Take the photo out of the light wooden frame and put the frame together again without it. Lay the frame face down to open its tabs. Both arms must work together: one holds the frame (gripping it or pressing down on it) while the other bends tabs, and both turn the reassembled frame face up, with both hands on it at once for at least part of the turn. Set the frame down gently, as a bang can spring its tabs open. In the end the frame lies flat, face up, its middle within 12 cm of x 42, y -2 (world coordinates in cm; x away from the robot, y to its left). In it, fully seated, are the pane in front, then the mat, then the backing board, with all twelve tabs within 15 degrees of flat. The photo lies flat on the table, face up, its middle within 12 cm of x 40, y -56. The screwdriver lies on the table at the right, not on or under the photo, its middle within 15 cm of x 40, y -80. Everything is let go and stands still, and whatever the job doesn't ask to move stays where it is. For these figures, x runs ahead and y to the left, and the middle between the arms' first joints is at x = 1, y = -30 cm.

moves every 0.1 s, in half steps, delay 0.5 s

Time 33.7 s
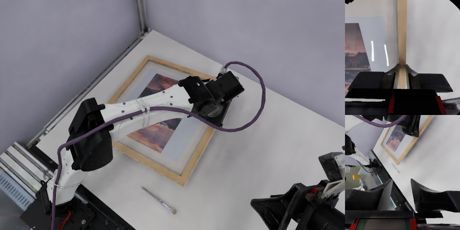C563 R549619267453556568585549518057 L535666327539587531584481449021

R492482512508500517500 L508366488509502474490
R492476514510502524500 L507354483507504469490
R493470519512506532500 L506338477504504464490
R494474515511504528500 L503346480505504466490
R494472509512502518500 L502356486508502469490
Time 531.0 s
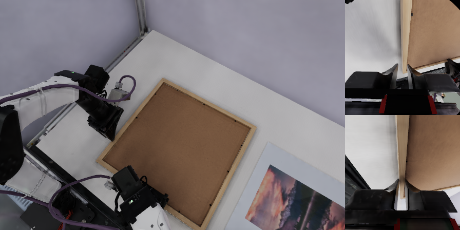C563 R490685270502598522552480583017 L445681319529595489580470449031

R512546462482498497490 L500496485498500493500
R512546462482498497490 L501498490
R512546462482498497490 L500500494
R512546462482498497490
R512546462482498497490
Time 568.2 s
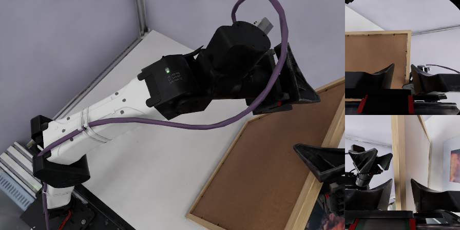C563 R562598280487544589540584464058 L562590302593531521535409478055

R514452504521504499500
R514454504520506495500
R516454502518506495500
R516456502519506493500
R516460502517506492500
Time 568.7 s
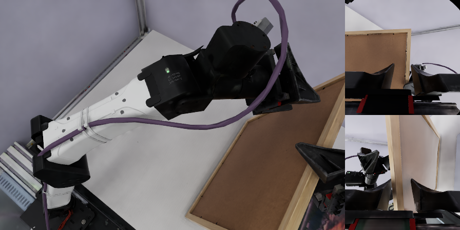C563 R561598281482538591531590469058 L562590302593531521535409478055

R512468503512504493500
R508480502507504496500
R505490504
R503494503
R504496501
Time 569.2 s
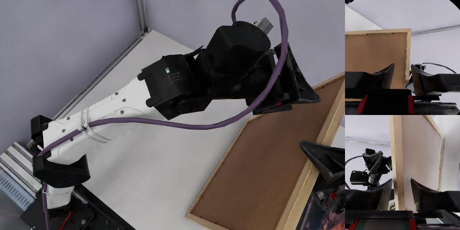C563 R562595281483533593530591473058 L562590302593531521535409478055

R504498501
R504498501
R504498501
hold
hold
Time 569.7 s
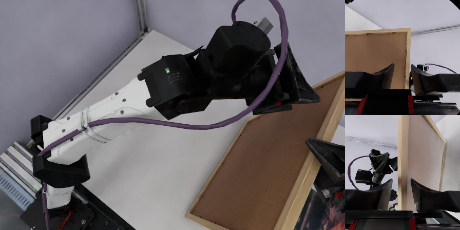C563 R563592281484530594531592476058 L562590302593531521535409478055

hold
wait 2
R498502501498502499500 L497502503500506500500
R495500503498506499500 L494504507500510500500
R490500506498506499500 L498504506499510502500
R485500508 L501500502499508502500
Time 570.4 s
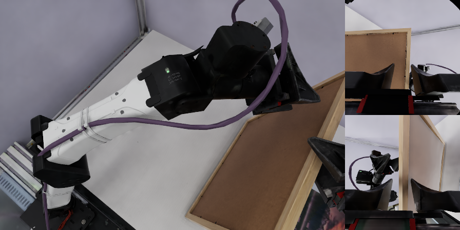C563 R564592281485530594532592476058 L562590302593531521535409478055

R476500512 L506496502
R471500515 L513498499
R469500516 L515504498
R468502518 L518508497
R477504515 L515506498
R479504515 L513504497501500502500
R481506516498500499500 L514500495
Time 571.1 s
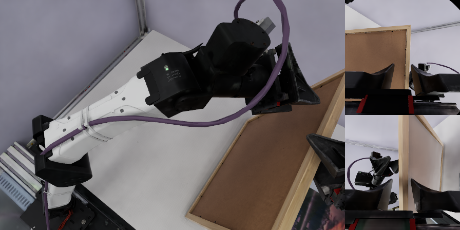C563 R562591283489530595532591474058 L561590301593532518535409476055

R484506514 L514500495
R486508513 L513506491
R488512513 L512512493
R493516511498498501484 L512512495501500502486
R495520509498498501484 L512512495503500503486
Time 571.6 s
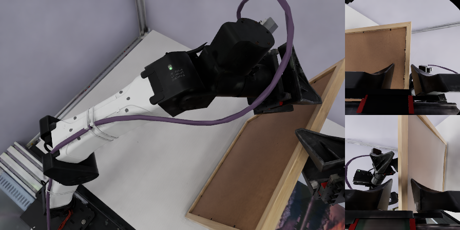C563 R558591285489530595532591475058 L563590302593532517536410476055

R498524508498498501488 L511512499504500501490
R498530508 L510514501
R498530508 L510512501
R496530507 L506512500
R496530505493498502500 L502512499
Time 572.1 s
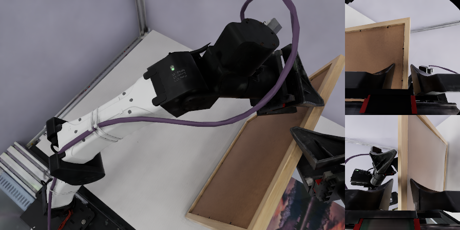C563 R557590285490530595533591475042 L563591301593533517537410476042

R496530505493498502500 L501512498
R495530505493498502500 L500512500
R495530505493498502500 L498510499
R495530505493498502500 L498512499
R495526503495498503500 L498510499
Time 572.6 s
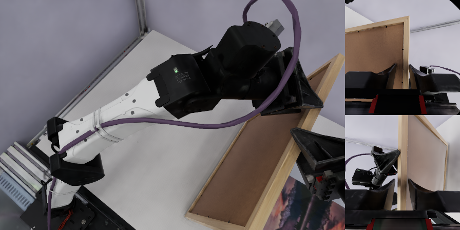C563 R557590286490529595533591476042 L565591301593532517535410475042

R495514503 L498510499
R496506501 L496510501
R496506501 L496510499
R498508501 L496510499
R498506499 L498510499
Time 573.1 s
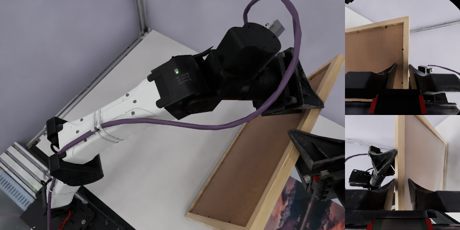C563 R557593286490531595533591474042 L565591300594531517535410474042

R498506499 L498510499
R498506499 L498510499
R498506499 L498510499
R498506499 L498510499
R498506499 L498510499
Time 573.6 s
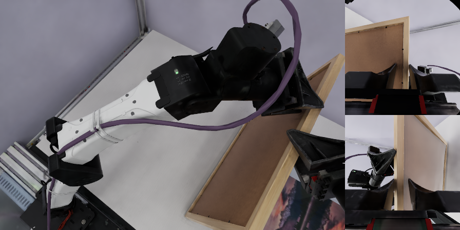C563 R557593286490530595533591475042 L565591301593532518535410474042

R498506499 L498510499
R498506499 L498508499
R498506499 L498510499
R498506499 L500508500
R498506499 L501508498
R500506500 L501508498
R500506500 L501508498
R500506500 L501508498
R500506500 L501508498
R500506500 L501508498
R500506500 L501508498
R498506501 L501506498
R495506503 L500506500
R490506506 L495504503
R485504508 L490502508
R477502515496500499500 L482502514498502501500
R472500519 L476504518
R468500525 L472504517496504499500
R468500526494500498500 L472504519497506497500
R465502528492502498500 L471506521497506497500
R465502530492502498500 L471506521497508497500
R463504529492504498500 L471508521497508497500
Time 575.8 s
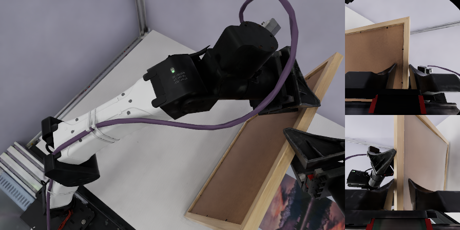C563 R554592288489530595533591475043 L562591302592533520537410475042

R463504529492504498500 L471510521497510497500
R462504531492506498500 L471510521497510495500
R461504531490506497500 L471510521497510495500
R460506533490506497500 L473512522497510495500
R461506531492504498507 L473512522497512495500
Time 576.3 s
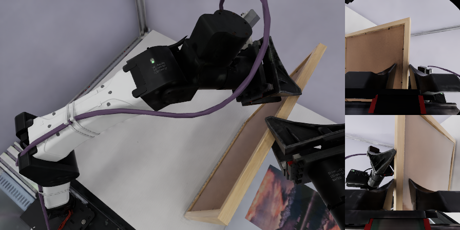C563 R547592293488530594536590476044 L554590308592532521536410477042

R461508531492504498500 L473514522497512495500
R460508533492504498500 L473516522499512496500
R458510534492504498500 L473518522499510496500
R458512534492504500500 L474520520499510496500
R460512533494504500500 L476520520499510496500
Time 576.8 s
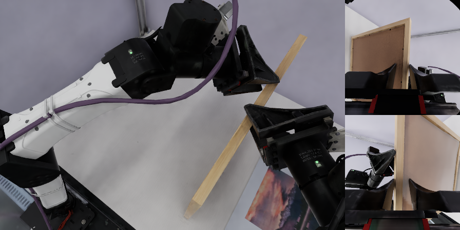C563 R539591299489533594538588474045 L545590314593531521535409479042

R463514529494504500500 L480522519499512496500
R474512520494504500500 L493520511501512498500
R476512518494504500500 L496520507501512498500
R479514517494502500500 L498520506501512498500
R476514518494502500500 L498520506501512498500
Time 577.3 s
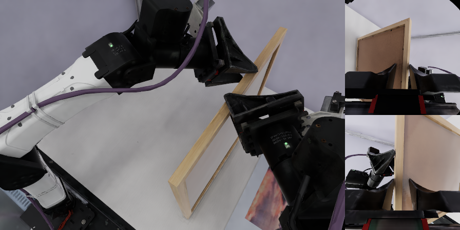C563 R531592305490534593540587472046 L537590320593529522533408481042

R476514518494502500500 L498522506501512498500
R479514517494502500500 L501522504501512498500
R479514515494502500500 L501522502501512498500
R482514514494502500500 L504522501501512498500
R484514514494502500500 L506522500501512498500
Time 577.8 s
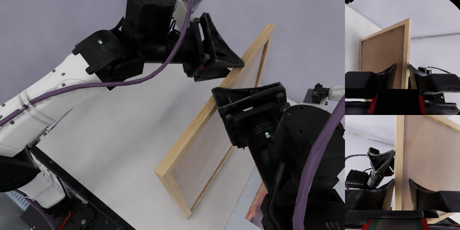C563 R526593308491535593541586471046 L532591324594528521532407482042

R487514511494502500500 L509520498501512498500
R489514509495502503500 L512520495501512498500
R492512506495502503500 L517518492501512498500
R494512507495502503500 L517518492501512498500
R494512507 L517518492500512500500
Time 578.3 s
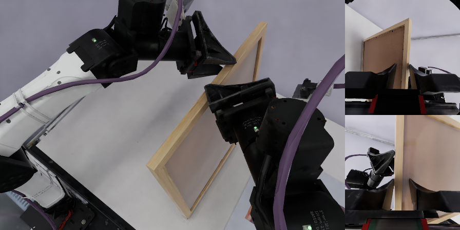C563 R524593310491536593542586471046 L529592326594528521531407482042

R492512506 L517518492500512500500
R492512506 L517518492500512500500
R494512507 L517518492500510500500
R495512505 L517518490500510500500
R495512505 L517518490500510500500
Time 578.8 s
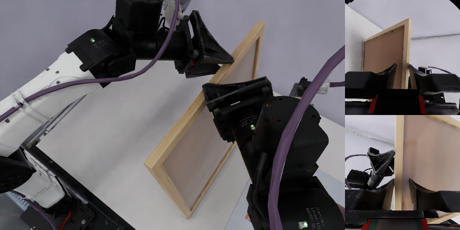C563 R523593310491536593542586471046 L528592326594527521531407482042

R495508503498500501500 L518508488500512500514
R498506499500500500500 L518496488500512500514
R496506499 L520494487500512500510
R496506499 L524486488504512495500
R501502496500500500514 L524484490504510493500
R505498495498500499510 L522480494505510491500
R510492492499500498510 L522478496505508489500
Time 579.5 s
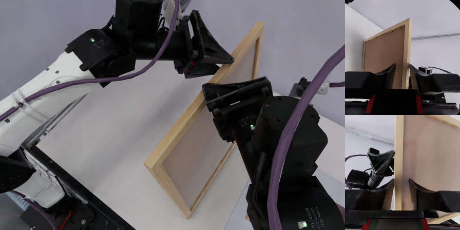C563 R523593310491536593542586471046 L528594326593530520534407483056

R517478492 L523470500508508486500
R532476482504502495500 L520468503508506486500
R545474471504502495500 L515466504509504488500
R567478454504502495500 L509464506511502491500
R588482437504502493500 L505464505514500494500
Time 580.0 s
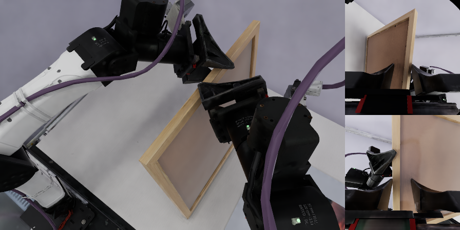C563 R521595311490537592539587470058 L528596324593534517537408484057

R585484440503504490500 L499468504512498495500
R586506443502492478500 L498482508512496501500
R582528450503480466500 L495498511511494507500
R567534460503480466500 L497500510509492506500
R570552457499474458500 L496502507511492511500
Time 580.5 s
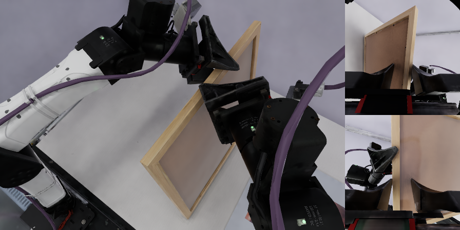C563 R524595308486536592538588472059 L531595324594532514534408481057

R572572457496470453500 L496504505512492516500
R560576463493474459500 L496502507511492513500
R565592458489472456500 L494506509512492516500
R566614456484468452500 L489512509514490518500
R570636455481462447500 L491512510517490521500
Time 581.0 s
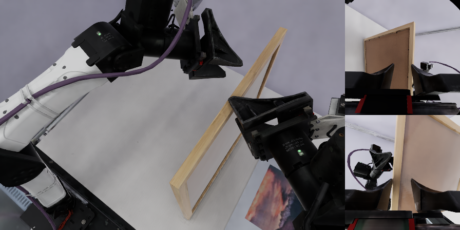C563 R536592301481529594544588482059 L531593323594532515535409476057

R554638461475472456500 L491510510514490518500
R533640472468482466500 L489510509509492513500
R520644479459490476500 L489512511506492510500
R517646482455496483500 L489512511502492507500
R519646482452498487500 L491508510503494505500
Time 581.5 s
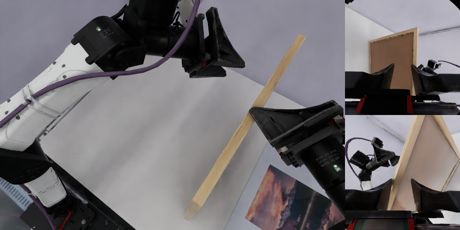C563 R547589296468520593563577506060 L532592323590538520542415468057

R517648482451498489500 L494504509501494502500
R517648482451500489500 L494504507
R517648482451500489500 L495502505
R517648482451500491500 L495502503
R519648482451500491500 L496502501
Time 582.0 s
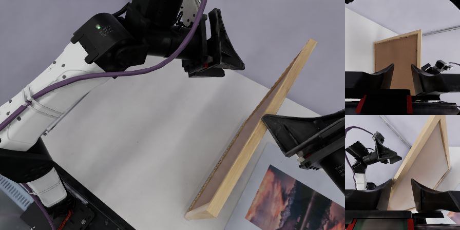C563 R549588295466517592569571512060 L531593324589541522546418467057

R519648482451500491500 L496500499
R519648482451500491500 L496498499
R517648482451500491500 L496492499
R500500500500500500500 L500500500500500500500
L500500500
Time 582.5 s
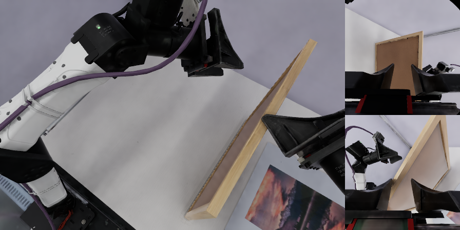C563 R549588295466517592569571513060 L531594325588542524548419467057

R502502501
R502506501
R504506499
R504506499 L500494500
R504506499 L500494500
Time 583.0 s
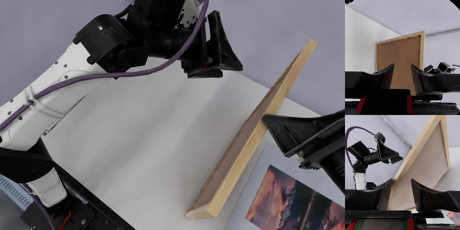C563 R549588295465517592568572512059 L531595325587543524548419468057

R504506499 L514482487496502493500
R504506499 L527470476490504485500
R504506499 L540460467484506477505
R504506499 L551452456481508472505
R504504499 L559456452483508472506
R504506499 L560466456485506477500
R504504499 L553478467488504484500
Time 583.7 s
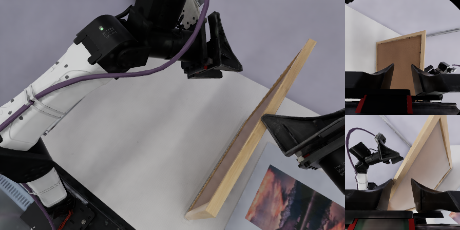C563 R548588295465517592567573512059 L531595324587543523549418468057

R504506499 L548490476489502489500
R504506499 L543498487489500493500
R504504499 L541500493493498494500
R504506499 L537498494495498495500
R504506499 L535496495495498495500
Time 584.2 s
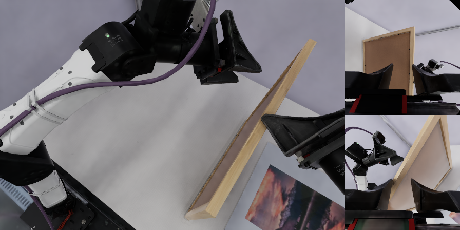C563 R548588295465517592567573512059 L539588316593533517537411472063

R504506499 L535492495497498495500
R504506499 L535494495497498495500
R504506499 L535498495
R504506499 L528502497
R504506499 L525502501
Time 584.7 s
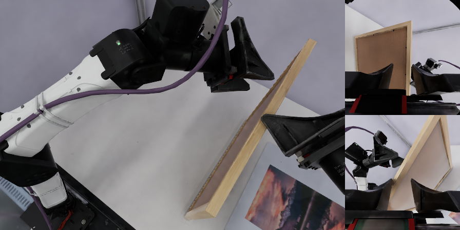C563 R548588295465517592567573512059 L543589312593532515535410475063

R504506499 L520502503
R504506499 L520502503
R504506499 L520502503
R504506499 L518502503
R504506499 L516504502
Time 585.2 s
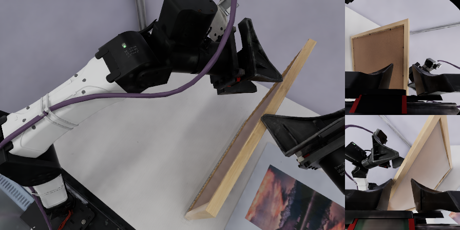C563 R548588295465517592567573512059 L545588311594531516534410475063

R504506499 L510502501
R504506499 L506496500
R504506499 L502492501
R504506499 L500492500
R504506499
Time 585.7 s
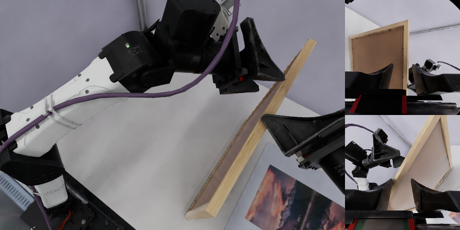C563 R548588295465517592567573512059 L547588312594531516534409476063

R504506499
R504506499
R504506499
R504494499
R504484499
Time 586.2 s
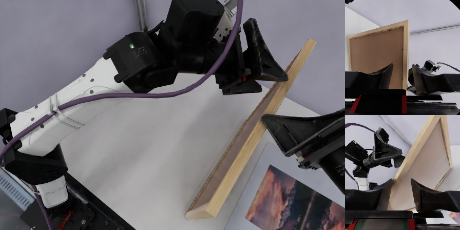C563 R548588295465517592567573512059 L548588312594530516533409476063

R504472501
R502460501
R501456502505502495500
R501450502507504496500
R496450505512506495500
R491450510514506494500
R486450513516506494500
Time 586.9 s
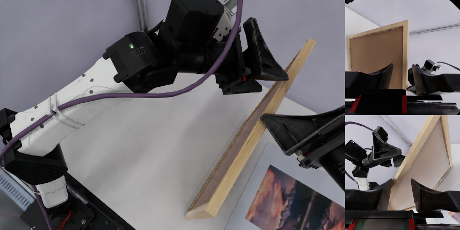C563 R548588296463522590567573509059 L548588312594530516533409476063

R483452516518506495500
R484452521518506497500 L496502501
R482452522518506497500 L493504502
R481452524517506498500 L487504509
R481452524515508498500 L482504514
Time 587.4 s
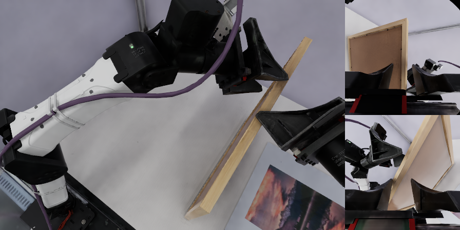C563 R545588297462525589567573508058 L548588312594530516533409476063

R481452524515508498500 L472506517498500499500
R482450526517508498500 L466508520
R485448525517510498500 L457502521
R489446524519510499500 L453486520500502494500
R492446523518510501500 L450474515503502490500
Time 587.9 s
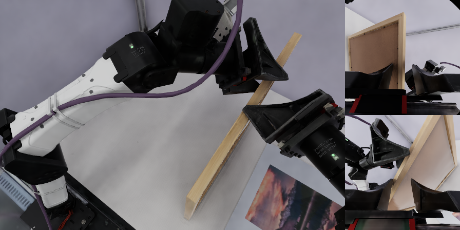C563 R539589301462525589568572509058 L548588312594530516534409477063

R495446519518510501500 L449472513503504490500
R502446515518510501500 L449478513503504490500
R505444512518510501500 L450482515503504490500
R509444511518510501500 L453490514502504492500
R510444509518510501500 L458488511502504492500
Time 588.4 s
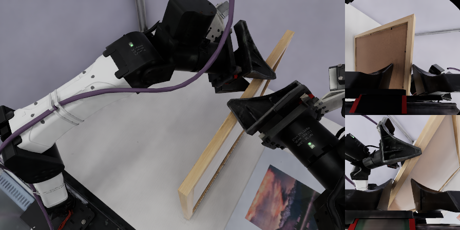C563 R534589304462526589569572509058 L544593317593533517536409480063

R512444508518510501500 L465484505504504493500
R513444506518510501500 L466486503504504495500
R513444506518508501500 L468486502504504495500
R509448505518506503500 L466488501504504495500
R505456504516504502500 L466488503504504495500
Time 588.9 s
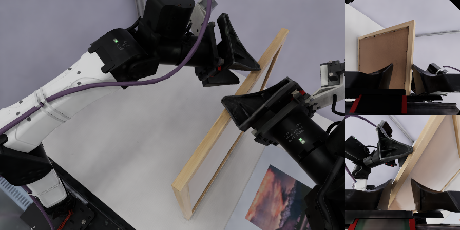C563 R532590305462526589569571509058 L538593321594531517534408481063

R504470501512502501500 L466488501504504495500
R502480499506500500500 L474486495505506495500
R501488496 L477486494505506495500
R500492494 L480484490505506495500
R499498496 L480484490505506495500
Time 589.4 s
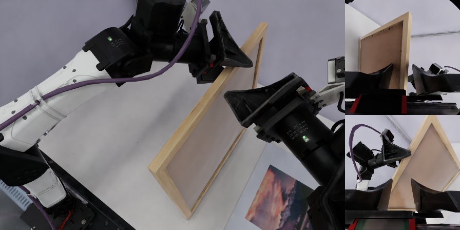C563 R533585306465522591570571510058 L535593324594530517533407482063

R499502496 L480484488505506495500
R499502496 L482484489505506495500
R499502496 L484484489505506495500
R499502496 L491484489504506495500
R499502496 L496488491
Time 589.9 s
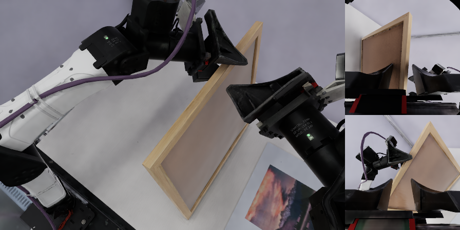C563 R534583307465519592570571512058 L533594325594530517533407482063

R499502496 L499496496
R499502496
R497502495 L501504502
R497502495 L501504504
R499502498 L501504504
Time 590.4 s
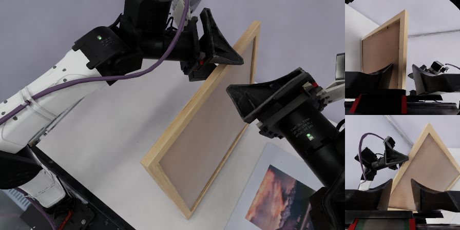C563 R534583307465519592570571512058 L531591323595528515530407479063

L501504504
L501504504
L501504504
L501504504
L501504504
